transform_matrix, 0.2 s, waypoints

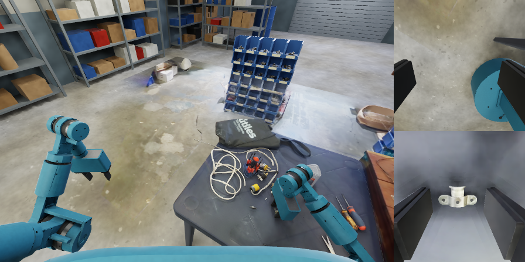R 407 -359 12, 1 1 -100, -100 3 -1, 44. L 476 416 179, 5 -2 -100, 0 -100 2, 72. Base. Camera 59 2 800, 75 0 -66, 0 -100 0
right matrix: -0.034 -0.999 0.008 0.407 -0.999 0.034 0.006 -0.359 -0.006 -0.007 -1.000 0.012; gripper: 0.044
left matrix: 0.999 0.003 0.047 0.476 0.003 -1.000 -0.016 0.416 0.047 0.016 -0.999 0.179; gripper: 0.072
base: 0.000 0.000 0.000

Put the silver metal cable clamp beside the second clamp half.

right matrix: -0.038 -0.999 0.001 0.406 -0.999 0.038 0.001 -0.360 -0.001 -0.001 -1.000 0.013; gripper: 0.000
left matrix: 0.999 0.004 0.046 0.476 0.004 -1.000 -0.017 0.416 0.046 0.018 -0.999 0.179
